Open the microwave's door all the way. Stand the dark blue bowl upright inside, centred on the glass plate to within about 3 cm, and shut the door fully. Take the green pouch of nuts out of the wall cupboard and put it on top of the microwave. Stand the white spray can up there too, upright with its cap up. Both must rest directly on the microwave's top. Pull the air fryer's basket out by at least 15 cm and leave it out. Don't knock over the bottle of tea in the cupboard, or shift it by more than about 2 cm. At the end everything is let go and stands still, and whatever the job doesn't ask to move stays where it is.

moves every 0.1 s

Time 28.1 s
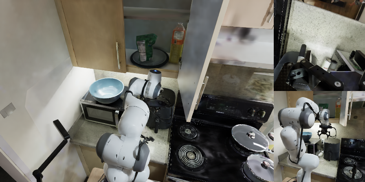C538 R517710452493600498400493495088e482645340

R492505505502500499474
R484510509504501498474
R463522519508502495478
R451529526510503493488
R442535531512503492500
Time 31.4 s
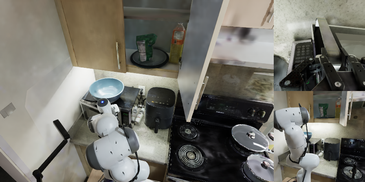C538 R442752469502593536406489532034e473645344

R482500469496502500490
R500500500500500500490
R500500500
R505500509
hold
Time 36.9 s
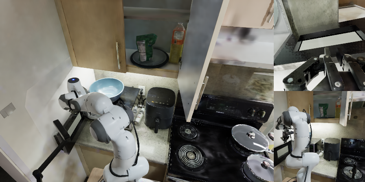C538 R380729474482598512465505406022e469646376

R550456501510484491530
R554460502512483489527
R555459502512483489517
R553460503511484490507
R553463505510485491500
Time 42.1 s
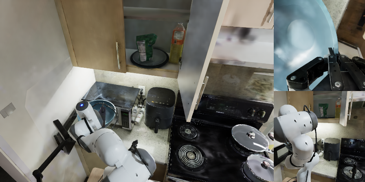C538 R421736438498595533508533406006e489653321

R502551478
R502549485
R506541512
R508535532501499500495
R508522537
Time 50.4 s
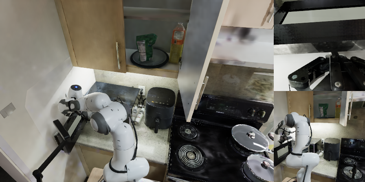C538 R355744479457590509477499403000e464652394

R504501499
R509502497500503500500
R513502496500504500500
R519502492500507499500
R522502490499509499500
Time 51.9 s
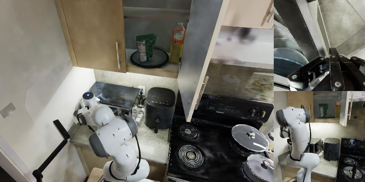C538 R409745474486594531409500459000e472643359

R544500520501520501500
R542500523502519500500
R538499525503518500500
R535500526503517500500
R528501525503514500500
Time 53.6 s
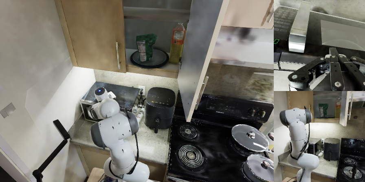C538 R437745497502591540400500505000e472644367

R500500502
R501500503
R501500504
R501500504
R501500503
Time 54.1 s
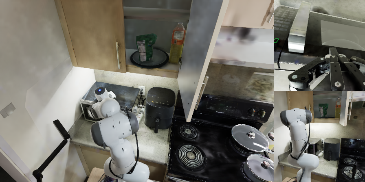C538 R437746497502592540400500505000e472644368

R501499503
R501499503
R501499503
R501499503
R501499503
R501499503
R501499503
R500488497
R499476492
R505455487
R511445485
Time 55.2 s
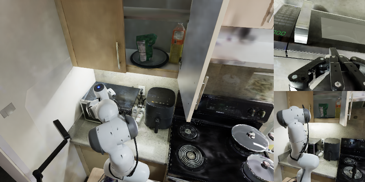C538 R438733494503591541400501506000e471644360

R521438491500499501500
R525439496501498502500
R527439498501497502500
R526439497500497502500
R525438497500497502500
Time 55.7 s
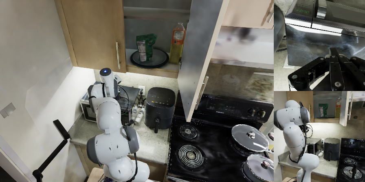C538 R452700493500590543400499503000e473644347

R526438498501497502500
R527439498501498502500
R526439498502498502500
R528439500503497502500
R530441503505497502500
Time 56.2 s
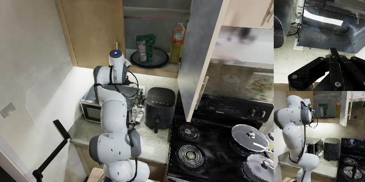C538 R467668493497588548400497499000e476644346

R533443505507497502500
R534444507509496502500
R536446507510496502540
R537446509511496503540
R538447511514496503540
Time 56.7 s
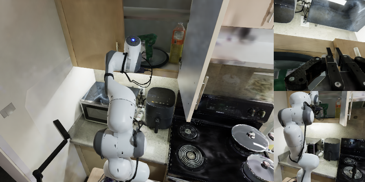C538 R486638497491577563400494493018e480644350

R540447513516496503537
R541450514517496503527
R541450515517495503517
R542449516518495503508
R542448515518495502500
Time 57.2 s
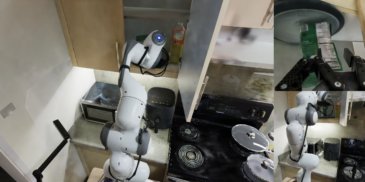C538 R509611504484553583401494485050e485643355

R542453517520496501500
R543457520522497500500
R535471518519498499500
R524480514514498499500
R509490506507499500500
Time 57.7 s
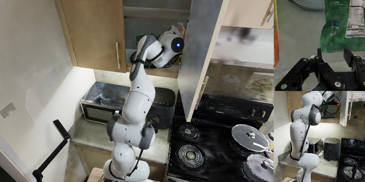C538 R526595512481526595402500481050e489643363

R503496501503499500500
R499499499
R500499498
hold
hold
hold
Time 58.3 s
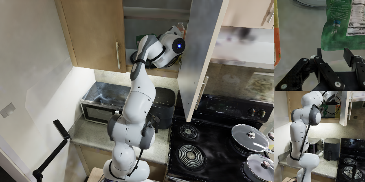C538 R527594512481525595402500480050e490643364

hold
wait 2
R499501505
R498502510
R497505523501499500500
R497507531502499501500
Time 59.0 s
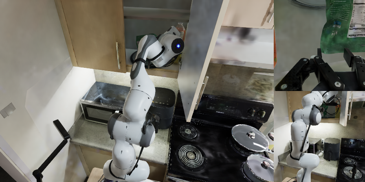C538 R525596518479524595402500478050e490644367

R497507534503499501500
R497505529502499500500
R498502518
R500501512501499500500
R500500505501499500460
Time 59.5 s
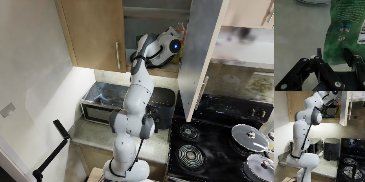C538 R524599529477521595403500477048e490645376

R501499502500500500460
R501499500500500500460
R501500501500500500464
R501501501500500500474
R501501501500501500485
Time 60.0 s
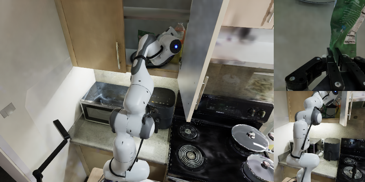C538 R524599529477521595403500476011e490645377

R501500501500500500489
R500500501500500500490
R500500500500500500491
R500500500500500500491
hold
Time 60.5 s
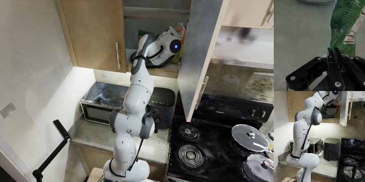C538 R524599529477521595403500476009e490645377

R500496497
R500491494
R499482483
R497476475
R491483457
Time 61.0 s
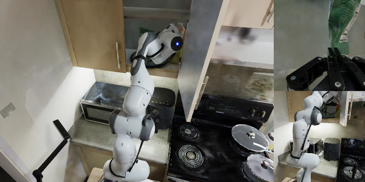C538 R524592522477521595403500476007e490644372

R488493446
R480503439499499500493
R477506440498498500493
R470514447496495500493
R466518450495492500493
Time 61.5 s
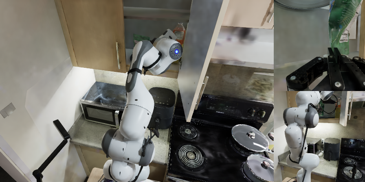C538 R512595493471525592404499470007e487645343

R459524454493490500493
R458527457493489500493
R458534469494489500493
R462537478495490500493
R464544493497491500493
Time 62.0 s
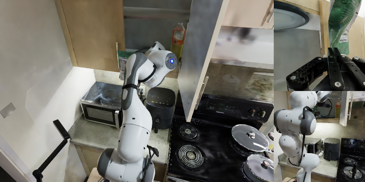C538 R491612476454536581412495453007e487650326

R466546502499492499493
R470552514501493499493
R472555520502494500493
R473556524503494500493
R473556523503494500493
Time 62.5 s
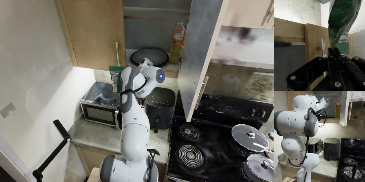C538 R475642484445537575419497442007e490652324

R473553524503495500493
R474551526503495500493
R474548530504495500493
R474544533505495500493
R475540538507496501493
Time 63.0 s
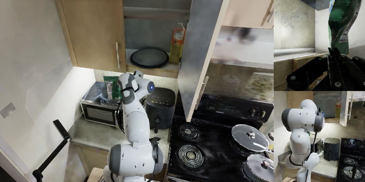C538 R461669499439534571424501435007e495648337

R474537540508497502493
R476532544509497502493
R476529546510497502493
R479523542509498502493
R481521537508498502493
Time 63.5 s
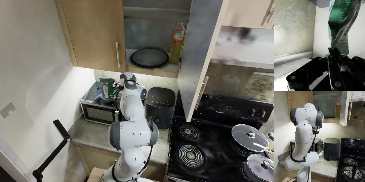C538 R449687520435523572428509432007e492644361

R487511523506499502493
R493505515504499502493
R498499505
R498496501
R499497500
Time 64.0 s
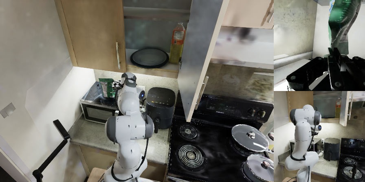C538 R446690526434519572428511431007e488644369

R499497500
R500497500
R499497500
R499498500
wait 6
R500501499
R499502499
R498506497498500500493
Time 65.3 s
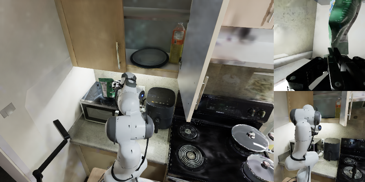C538 R446690525433519572428511431007e489644369

R498509497497500501493
R498510496497500500493
R498509497498500500493
R498507498
R498505498498500500493
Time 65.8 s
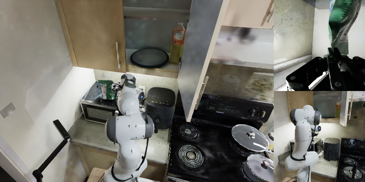C538 R445694524433521572428508431008e488644369

R499502499499500500527
R500501500499500500527
R500500500500500500527
R500500500500500500522
R500502499500500499512
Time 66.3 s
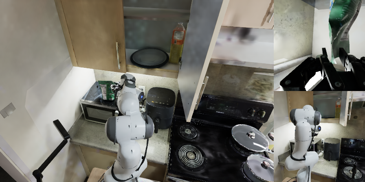C538 R445694524433521572428507431033e488643369

R500502500
hold
hold
hold
R505499495
R509498490
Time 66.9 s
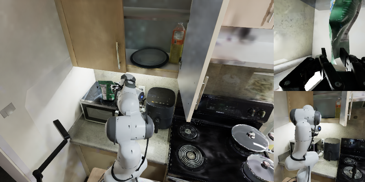C538 R446695523434521572428508431034e489644367

R519496477499500501500
R526496469
R532512462497503501500
R532527459495505501500
R530543457493506501500
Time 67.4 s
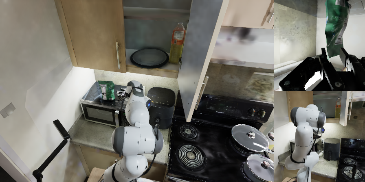C538 R461701506437525574424502435034e498645352

R531542458493506501500
R532546460492507502500
R530547462492507502500
R529549468491508502500
R529550474490509502500
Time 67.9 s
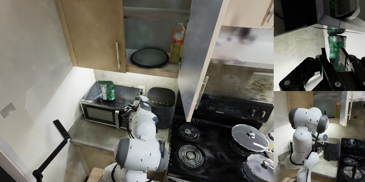C538 R478726488447535577416490447034e501648340

R528553482489510502529
R527556487488511502529
R526560495487512502526
R525561500487513503516
R525563506486513503506
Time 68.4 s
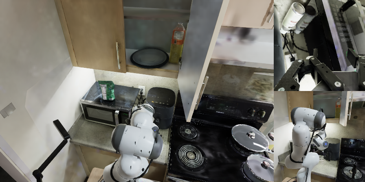C538 R492757482463552577407476472064e496645355

R525563509486514503500
R521560513487515505500
R516557516489515507500
R506549525493517513500
R499542532497519518500
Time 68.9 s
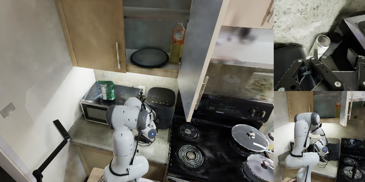C538 R500787490474562574410456506063e484649390

R491532534501518519500
R490526532502517518500
R494515524503512513500
R496510515502507507500
R500502506501503503500
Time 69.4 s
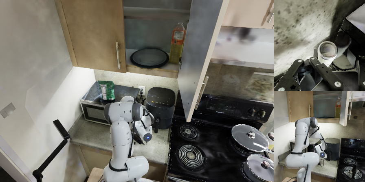C538 R496797502477555580427436522063e478658408

R500499503
hold
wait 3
R502502507496499501500
R504505514493499502500
R506507522494499502500
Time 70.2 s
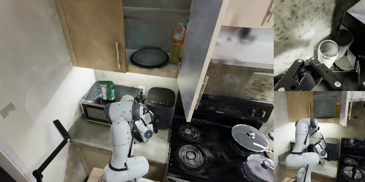C538 R497798506475558577428436526063e477660410

R505509523497499501500
R505509519
R505506519
R503504513
R502504508
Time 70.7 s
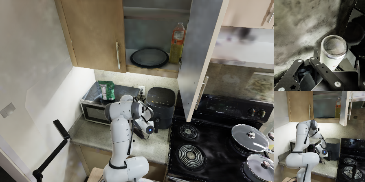C538 R499801515475560576428436526063e477665416

R501502502499500500460
R500500501500500500460
R500500500500500500460
R500500500500500500460
R500500500500500500460
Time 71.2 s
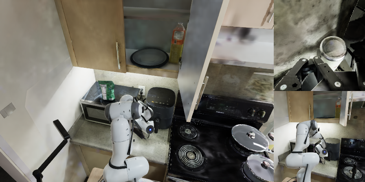C538 R499801515474560576428436526053e477665416

R500500500500500500460
R502496500
R503492499
R501490485
R496491471
R492495457
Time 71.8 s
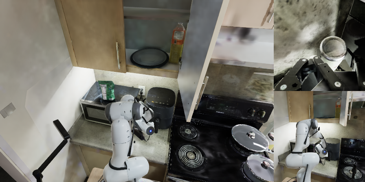C538 R499799507474561575428436527053e478661411

R491496456
R496497451501496498490
R501496449500493496490
R508495446500489494490
R511495445500486492490
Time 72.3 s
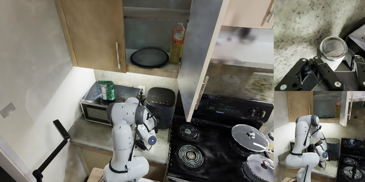C538 R499799481470564571420443518053e483653398

R513496444499485492490
R513496444499486492490
R510498450499487493490
R508500456500489494490
R504503478500494497490
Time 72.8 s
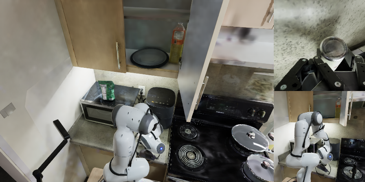C538 R505799455464570562411454500053e491647385

R501505495
R498504504500499500526
R499503502500500500526
R500499501501501500526
R500499500501501500518
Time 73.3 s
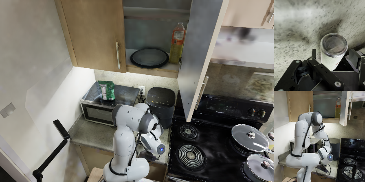C538 R505800455464570562411455499074e491648387

R500500499500500500509
hold
hold
R499499504496498499500
R498499508492496498500
R496499517485493497500
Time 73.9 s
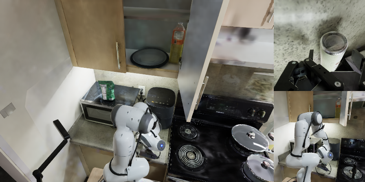C538 R504800457463575555410456499078e490648387

R495500521480490496500
R496500523477489495500
R497500523477489495500
R497506520477490495500
R498511521477490495500
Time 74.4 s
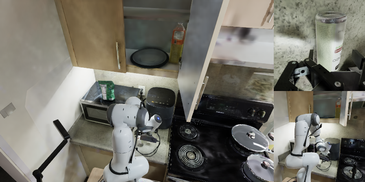C538 R502800468464592515407464497078e484651395

R498515517482492496500
R500515513487494498500
R501508504494497500460
R501502501498499500460
R500499500500500500460
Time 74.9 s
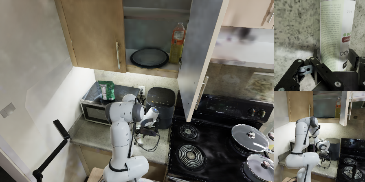C538 R501805473466594498406466495059e479657406

R499500499500500500460
R500501499499500499460
R500501499499500499460
R500501499500500500460
hold
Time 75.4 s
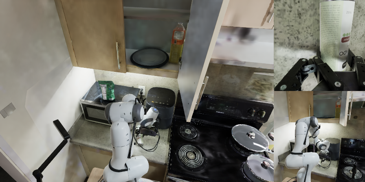C538 R501805473466594498406466495053e479657406

hold
hold
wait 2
R500490500
R500479500
R499456508507499502490
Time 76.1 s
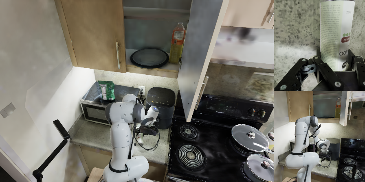C538 R501799473466594499406466494053e481655401

R499442515513499505490
R500436520518499507490
R501438521519497507490
R499438524520497508490
R498437523520498508490
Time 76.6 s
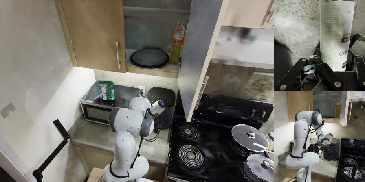C538 R501767485454585528411459478053e490645378

R498437523521498508490
R496437523521497507490
R492438522521495507490
R490437521522494506490
R485437520524494506490
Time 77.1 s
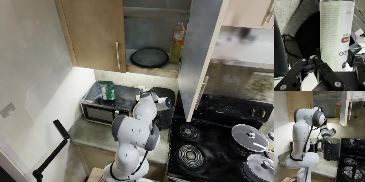C538 R498735496442562553419463455053e495644362

R482437519524494505490
R479438518525493504490
R479437517525492504490
R474453518526494505490
R469467520526497505490
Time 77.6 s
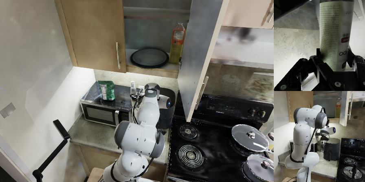C538 R486706505431530566428483432053e499645356

R463495523525501506490
R460508524524504506490
R471514519519504505490
R480507513513503504490
R495497506506501502490
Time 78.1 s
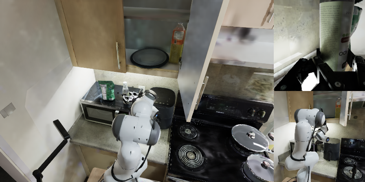C538 R470710513433502574426499433053e495644367

R499495502
R501495501
R500495500
R500497500
R500497500
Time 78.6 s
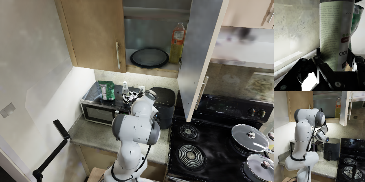C538 R470710513433501574426500433053e495644367

R500497500
R500498500
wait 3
R500503500
R500506500
R500505500
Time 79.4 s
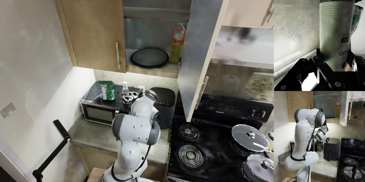C538 R470711513433501574426500433053e495644368

R500505501
R500505501
R500508501
R500508501
R500507501
